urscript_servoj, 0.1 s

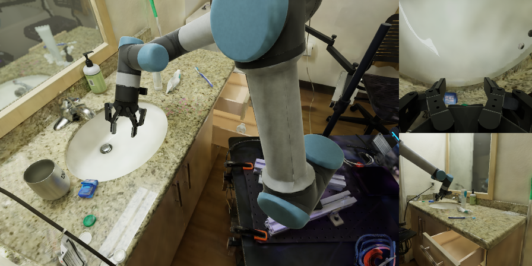R joints -223 -66 98 -103 -57 48, 166 575 62, -58 17 -80, -14 -98 -10, 58. Camera -353 322 618, 67 -1 -74, -1 -100 0
servoj([-3.8840, -1.1451, 1.7021, -1.8020, -1.0017, 0.8448])
rq_move(81)

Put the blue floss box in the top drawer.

servoj([-3.7077, -1.0567, 1.5980, -1.7480, -0.9238, 0.9699])
rq_move(80)
